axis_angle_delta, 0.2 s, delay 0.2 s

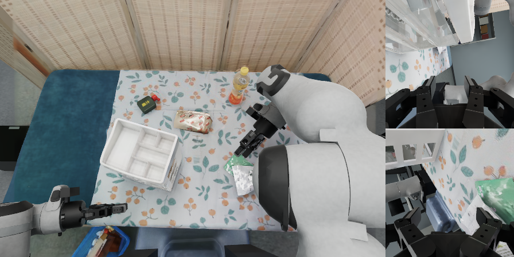R 416 -209 117, -58 63 -51, 17 -52 -84, 85. L 248 198 176, 9 -98 -19, -17 -21 96, 44. Camera 203 -28 869, 40 -1 -92, -5 -100 -1

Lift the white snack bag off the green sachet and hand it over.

right position: -0.3 -0.1 -2.9; rotation: 0.54 -0.09 0.84 15.6
left position: -1.0 -0.6 -1.9; rotation: -0.65 0.40 0.64 13.6; gripper: 4.5
